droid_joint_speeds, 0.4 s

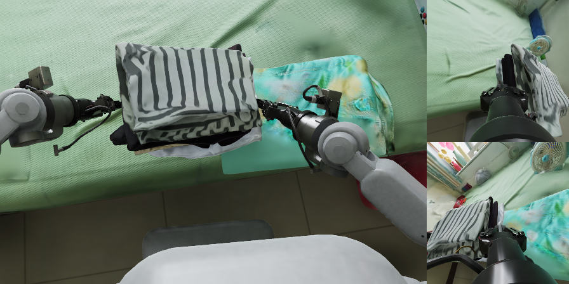R joints -57 30 4 119 105 -24 31, 481 -159 268, 63 43 -64, 4 -85 -53, 9. L joints -17 -21 67 -105 -139 30 -25, 496 190 269, 36 -47 -81, 4 -86 51, 10. Camera 116 -14 1152, 29 -2 -96, -8 -100 0

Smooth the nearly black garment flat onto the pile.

[-0.19, -0.44, 0.13, -0.16, 0.12, 0.08, -0.48, 1.00, -0.01, -0.29, 0.00, -0.09, -0.16, -0.29, -0.26, 1.00]
